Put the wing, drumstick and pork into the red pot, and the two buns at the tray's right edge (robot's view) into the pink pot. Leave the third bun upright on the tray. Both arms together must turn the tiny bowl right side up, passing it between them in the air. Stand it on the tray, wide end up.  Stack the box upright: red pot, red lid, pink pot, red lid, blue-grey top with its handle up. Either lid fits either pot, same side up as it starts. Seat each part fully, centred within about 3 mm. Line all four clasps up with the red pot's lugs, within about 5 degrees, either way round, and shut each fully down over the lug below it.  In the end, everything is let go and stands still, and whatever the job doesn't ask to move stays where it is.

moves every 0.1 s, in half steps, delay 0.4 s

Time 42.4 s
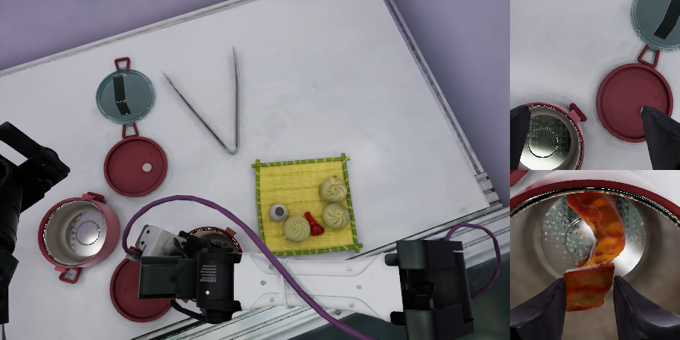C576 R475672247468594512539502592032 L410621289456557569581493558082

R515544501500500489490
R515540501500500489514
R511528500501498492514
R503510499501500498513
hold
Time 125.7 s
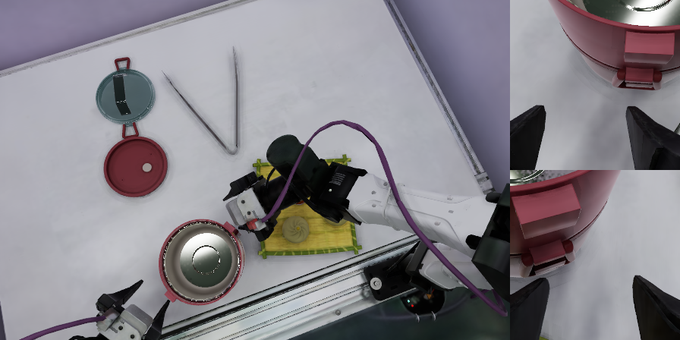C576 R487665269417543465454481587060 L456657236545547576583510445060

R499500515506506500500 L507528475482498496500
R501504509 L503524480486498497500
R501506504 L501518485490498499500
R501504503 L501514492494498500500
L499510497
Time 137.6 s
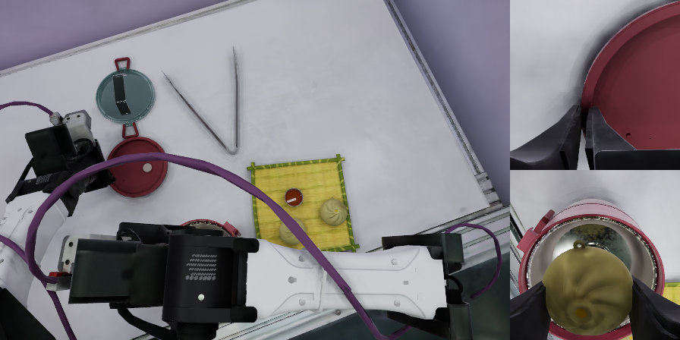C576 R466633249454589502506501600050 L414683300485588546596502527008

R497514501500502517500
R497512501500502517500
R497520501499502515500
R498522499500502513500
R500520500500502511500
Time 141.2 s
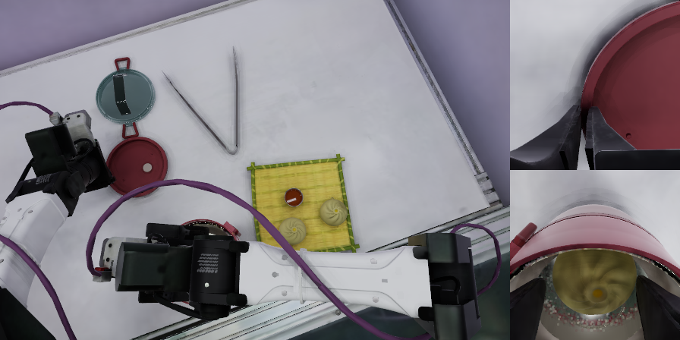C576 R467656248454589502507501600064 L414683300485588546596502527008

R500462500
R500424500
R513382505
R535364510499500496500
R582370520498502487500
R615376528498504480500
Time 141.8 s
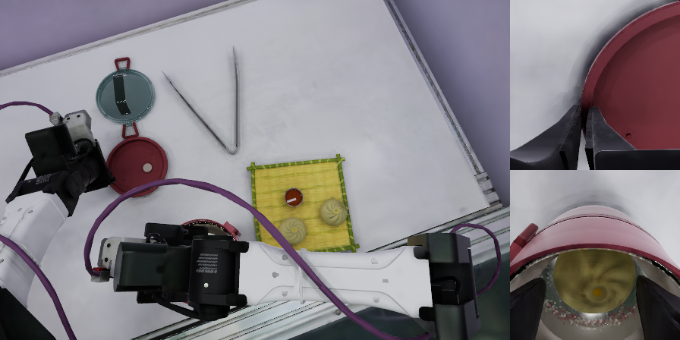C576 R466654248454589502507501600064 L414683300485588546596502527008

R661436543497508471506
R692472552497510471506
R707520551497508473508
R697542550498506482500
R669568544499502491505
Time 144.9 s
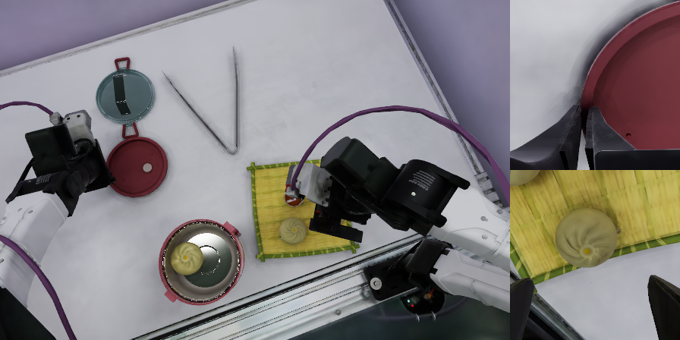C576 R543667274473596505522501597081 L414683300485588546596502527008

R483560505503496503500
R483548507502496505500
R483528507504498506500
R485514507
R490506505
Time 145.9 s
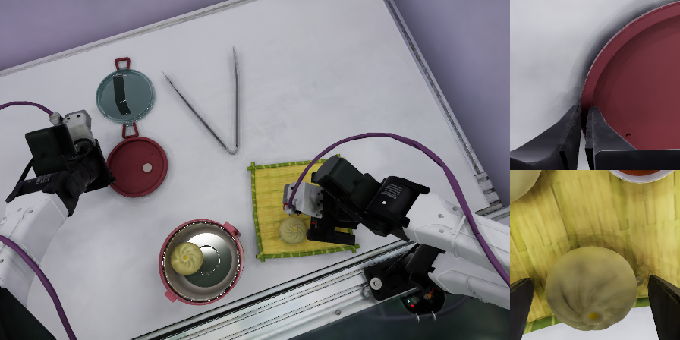C576 R542685273472596503512501599081 L414683300485588546596502527008

R501504496
R503502499
hold
hold
hold
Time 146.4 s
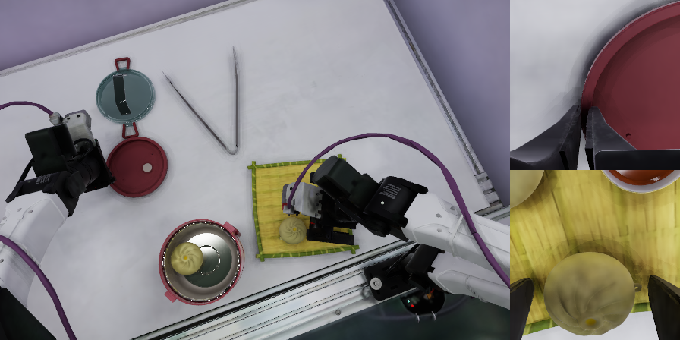C576 R542685273471596503512501599081 L414683300485588546596502527008

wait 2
R503500499499500497467
R503500499499500497467
R502500501501500498476
R501498504
R501498504
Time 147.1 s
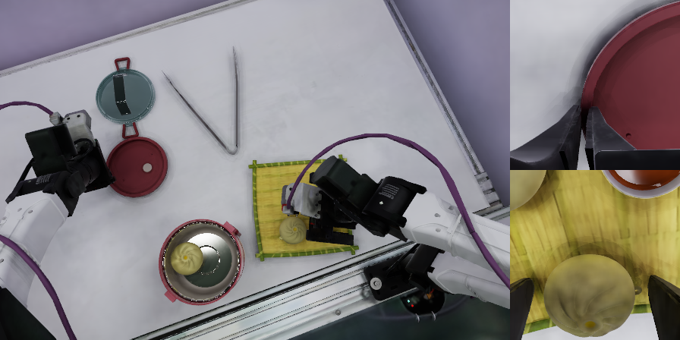C576 R542685272472596502511501599077 L414683300485588546596502527008

R501498504
R499498504
R501498504
R501498504
R501498504
R499498504
R499498502
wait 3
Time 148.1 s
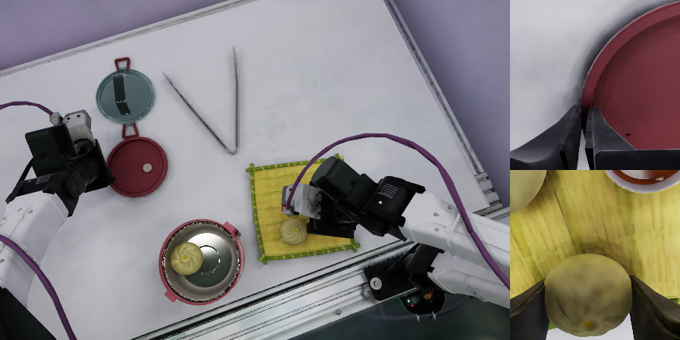C576 R542686272472596501512502599051 L414683300485588546596502527008

hold
R498468499
R498436499
R486406493
R469390485
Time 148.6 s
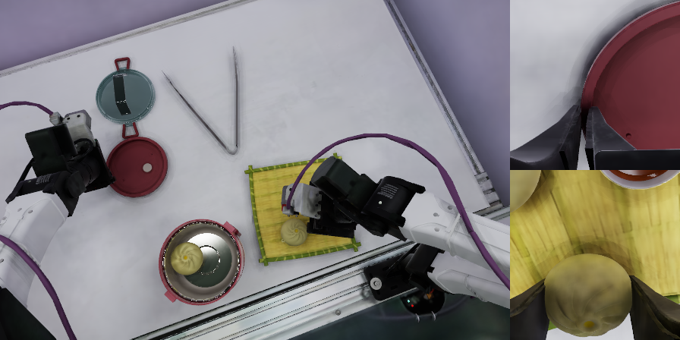C576 R542686272473596502512501599051 L414683300485588546596502527008

R437380463
R417378448492502499500
R403370439489504496500
R405370439489508494500
R412368442490512492500
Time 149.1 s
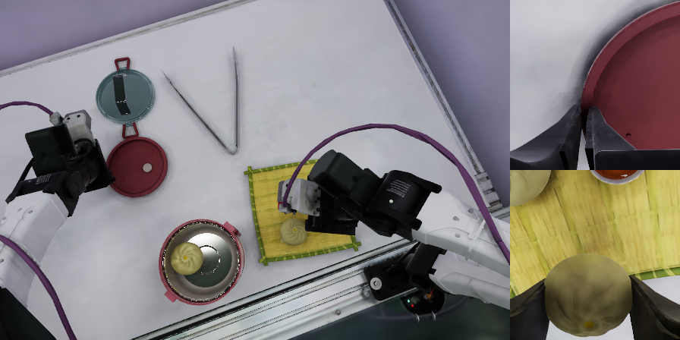C576 R538672274472596505509497600051 L414683300485588546596502527008

R418366444490512492500
R414372443491512490500
R408382441491510490500
R394432433491508488500
R385480428492508487500
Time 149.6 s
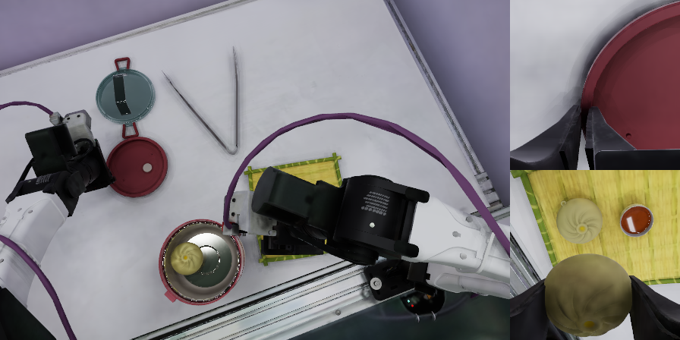C576 R517648265469595504504497600051 L414683300485588546596502527008

R403534437493508485500
R420564449494508487500
R461550472495510490500
R481516489496510499500
R486494497496508505500
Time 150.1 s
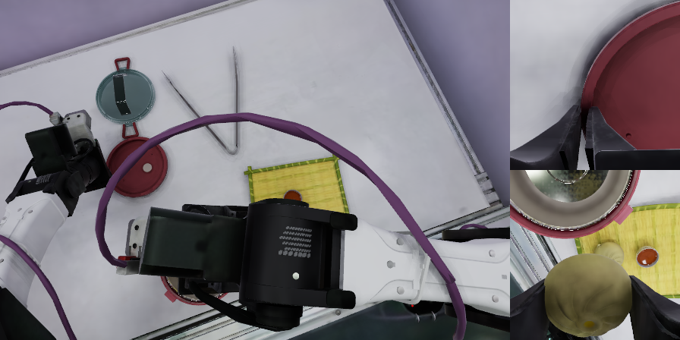C576 R489626253468595502503499600051 L414683300485588546596502527008

R490488499495506507500
R492494497496506505500
R495496496496506505500
R495496496496504505500
R494496498
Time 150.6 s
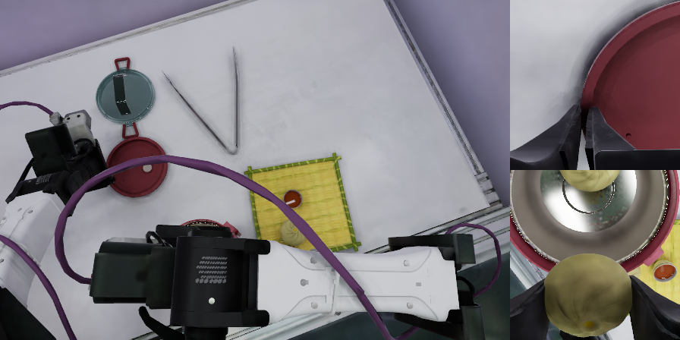C576 R483634248475597502504499600051 L414683300485588546596502527008

R496498499
R499498497
hold
R503496499
R502492501
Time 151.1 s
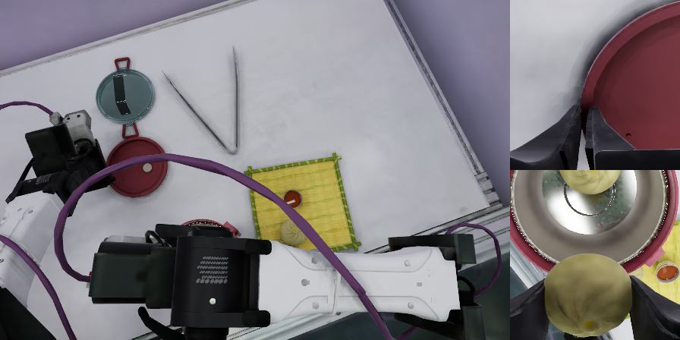C576 R482634248474597502507500600051 L414683300485588546596502527008

R503490499
R504490499
R504492499
R502494501
hold
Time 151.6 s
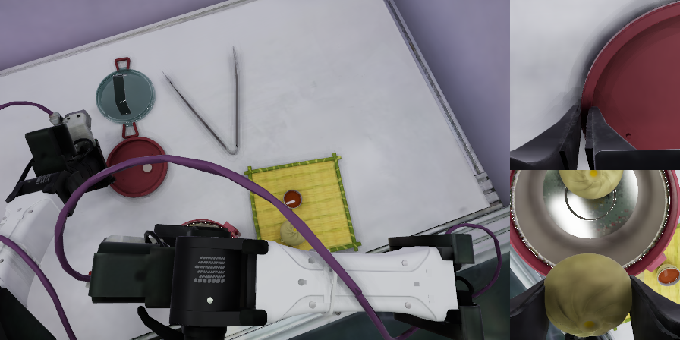C576 R482635248474596502507500600051 L414683300485588546596502527008

hold
hold
hold
R502524501
R503546499
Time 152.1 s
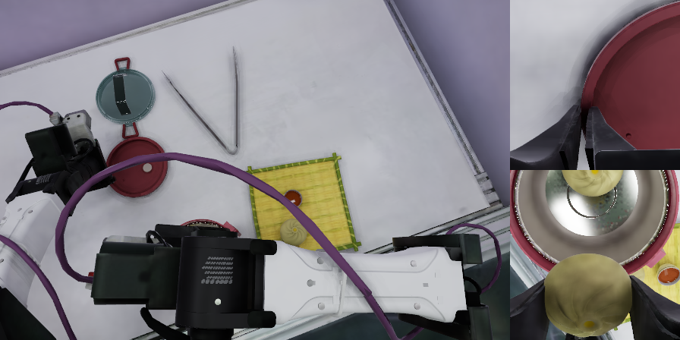C576 R482633248472596501507501600051 L414683300485588546596502527008

R503562499
R494558500
R482550502501500509500
R480546502500500511500
R481548500500500511500
R485548501500500511500
R485542501500500511500
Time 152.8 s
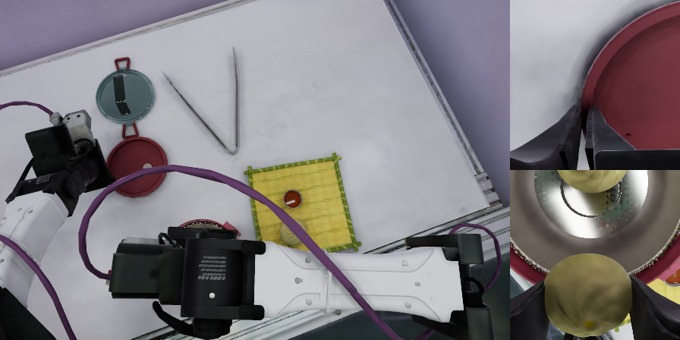C576 R485644247478597501507500600051 L414683300485588546596502527008

R487538502499500508500
R491524501
R494512500
R496502501
hold
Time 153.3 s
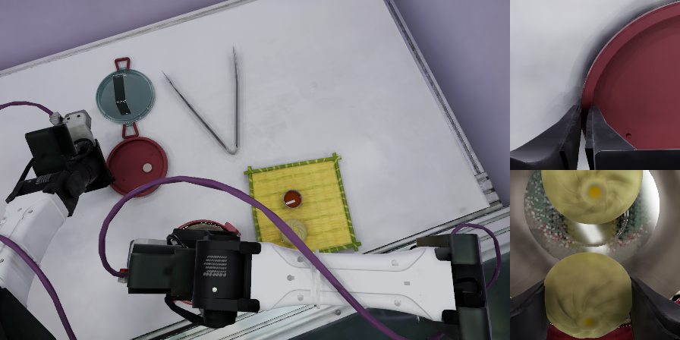C576 R484654247475597501507500600051 L414683300485588546596502527008

hold
hold
R499498502502500501514
R499498502502500501514
R499498502502500501511
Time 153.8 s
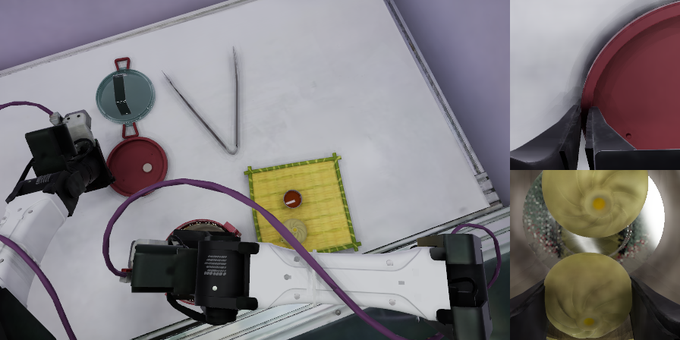C576 R483656247474596501507501600051 L414683300485588546596502527008

hold
hold
hold
hold
hold
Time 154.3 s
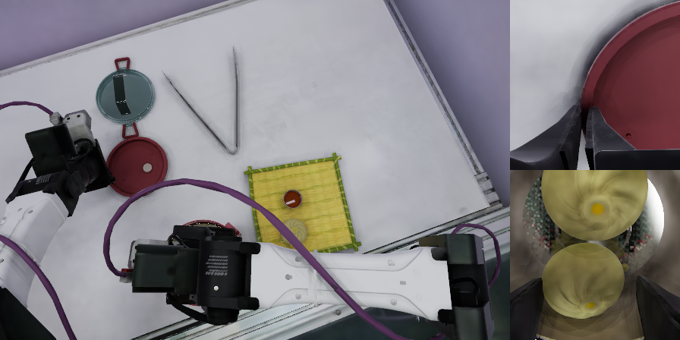C576 R482656247473596501507501600064 L414683300485588546596502527008

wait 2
R502462501 L501472498
R502424501 L501446498
R509380505497502508500 L515404493500512500493
R516358508492504516500 L528362486502526501493
R549366517482508532500 L541318485506540500493
R574362526474512550500 L555286489513550498494
R586378532465514575508 L562276488516556497494
R578394531463516593508 L568288475511560498494
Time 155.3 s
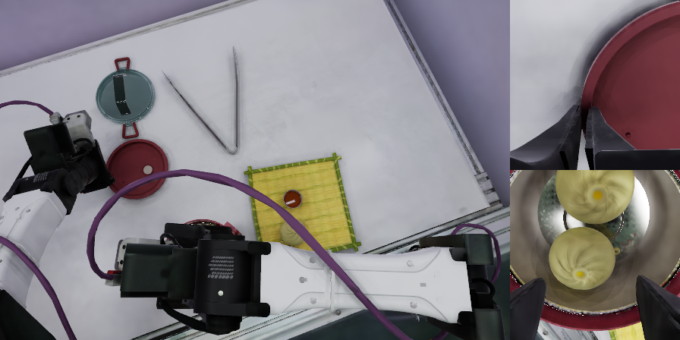C576 R481644247467595501507501600064 L415681298487590542597502526008

R557428526460514603510 L566320464506556496494
R536444525458512608505 L561344460501552496494
R522454527459508611507 L545392463499536496494
R524450529460506615500 L532426469501524496494
R520440522468500605505 L521456478502514494494
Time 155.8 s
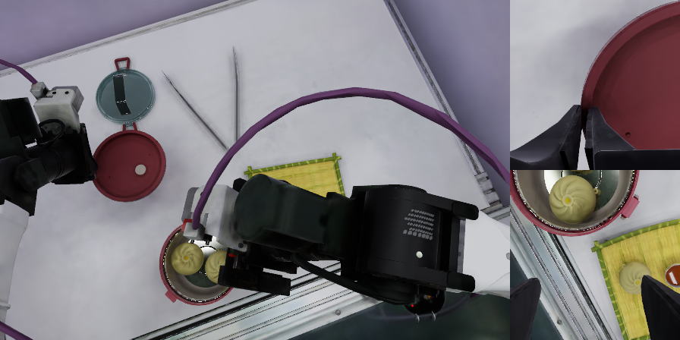C576 R501622255437577495515518597072 L423649298498588547600503499008

R518432515475496595500 L516464484506510496494
R501428498489488568500 L514460496510508497494
R491442488496484543500 L512458502511506498494
R486452487500484525500 L509458503513504498494
R488472492500488513500 L508464503513502498494
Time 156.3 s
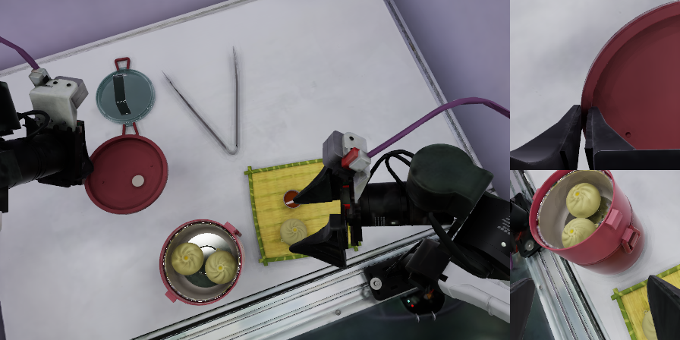C576 R513621264404527500514549586081 L428637293507590543598501483008

R491490497498492506500 L506474500509502499494
R491500501495494502500 L503486503
R493502502496496501500 L501502504
R495504502 L499510504
R497504501 L497512503
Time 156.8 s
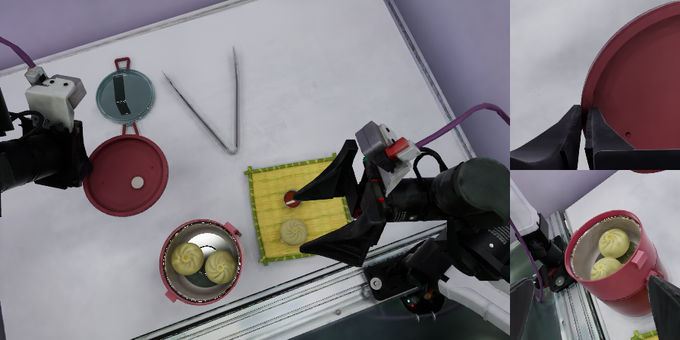C576 R514612264400503495498551586081 L430633293509588546598500480008

R499504502 L497512503
L497512503
L497512501
L497510501
L497510501
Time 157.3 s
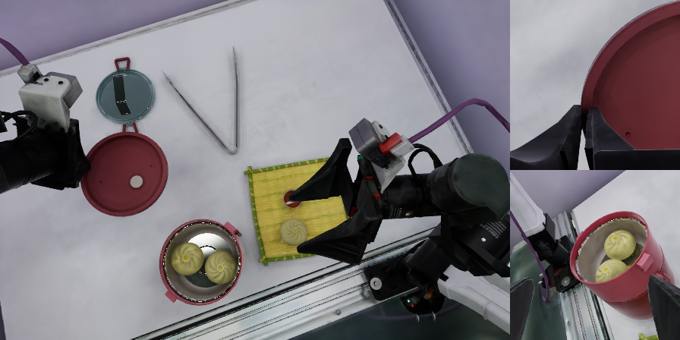C576 R513612264400503493495553584081 L430631293510587548598501480008

L497508501
L497504501
hold
hold
hold
L532498469500506500494
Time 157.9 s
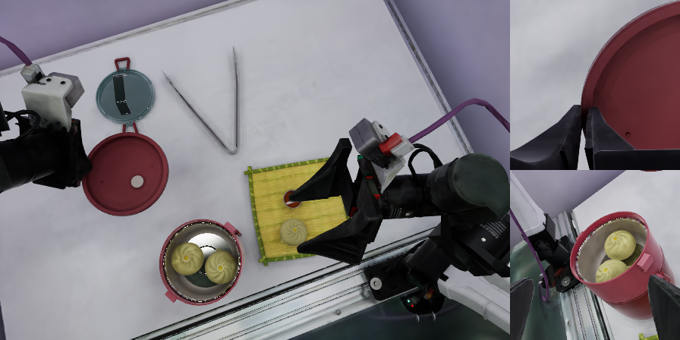C576 R513612264400503493495553584081 L430632293510588547598500480008

L565496436500514500494
L604492396502522501494
L626472377508526503494
L630460372512526502494
L625466372510522501494
L593504397502512501494
L562538420496504501494
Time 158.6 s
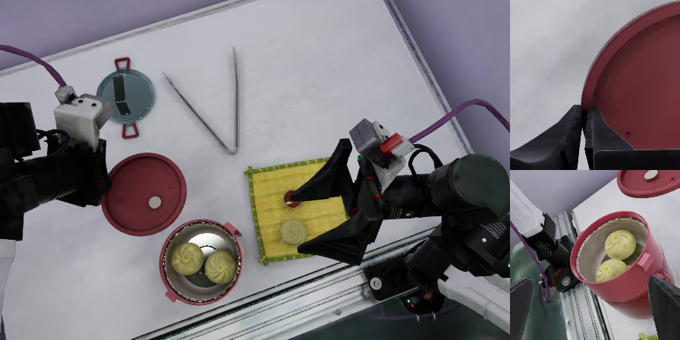C576 R513612263400503493495554584081 L441635284515590542595498470008

L522542455493494502494
L501526485499488502494
L496502505506488500494
L495494509509490499494
L494494504506490500494
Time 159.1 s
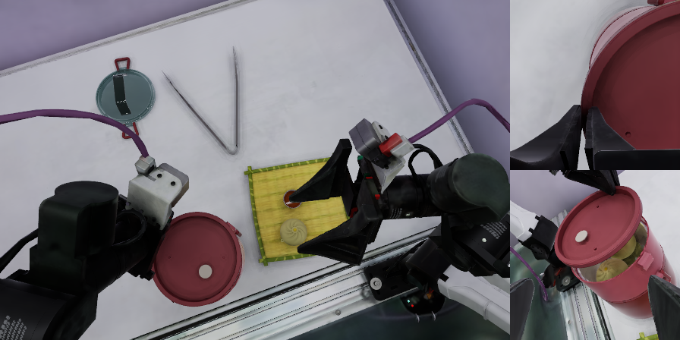C576 R513612263400503493495554584081 L465633262524588541587500450008

L495494502504492499494
L496494501504494499494
L496498501
hold
hold
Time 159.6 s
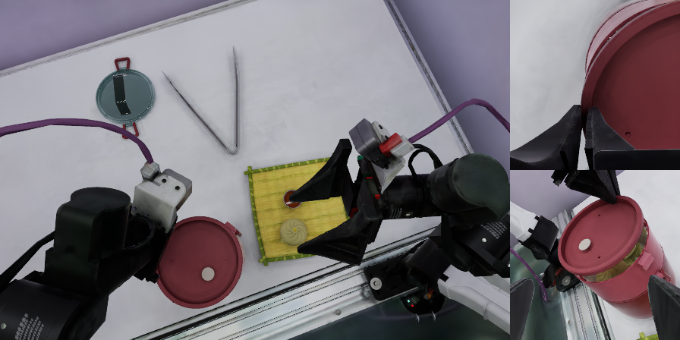C576 R513612263400503493495554584081 L464635261522588542588500453008

hold
hold
hold
L503510499
L501520496498500499494
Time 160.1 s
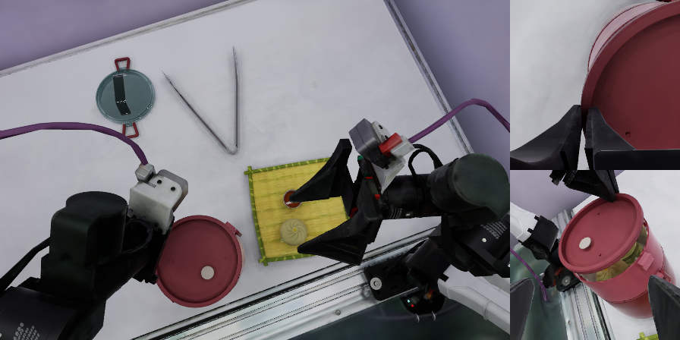C576 R513612263400503493495554584081 L464635261521587544590501455008

L502528494
L502528494499500496494
L503514499
L504502501
L505494504
L506494502
L504496499
L504496499
